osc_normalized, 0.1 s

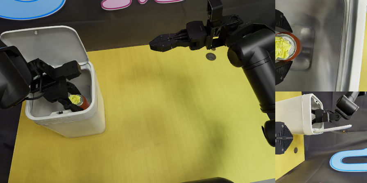R 558 -85 330, 8 96 -26, 100 -8 0, 0. L 457 228 156, 4 -22 -97, -99 -14 -1, 65. Camera 141 32 788, 46 -7 -88, -14 -99 0

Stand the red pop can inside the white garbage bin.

[0.000, 0.000, 0.000, 0.000, 0.000, 0.000, 1.00, -0.009, 0.002, -0.037, 0.001, 0.009, -0.001, -0.02]
